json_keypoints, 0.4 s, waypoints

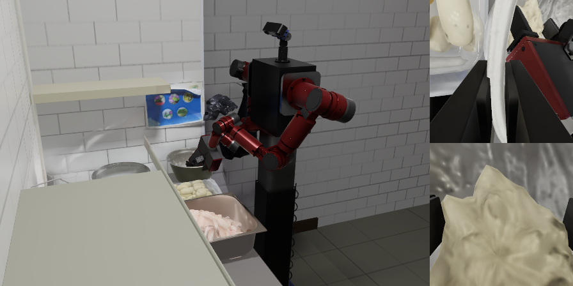R 439 -124 27, 65 -4 -76, -5 -100 1, 77. L 387 3 128, 6 -52 -85, 10 -85 52, 7. Camera 950 1674 891, -32 -88 -34, -94 35 0
{"right": {"points": [360.3, -119.5, 117.9, 441.0, -76.3, 26.5, 436.1, -172.7, 27.5]}, "left": {"points": [379.7, 64.7, 230.7, 388.5, -8.8, 135.2, 385.7, 14.4, 121.1]}}

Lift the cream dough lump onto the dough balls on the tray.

{"right": {"points": [360.2, -119.5, 120.9, 440.9, -77.9, 29.6, 436.1, -171.0, 30.5]}, "left": {"points": [379.7, 64.7, 230.7, 388.2, -6.4, 133.8, 386.0, 12.0, 122.5]}}
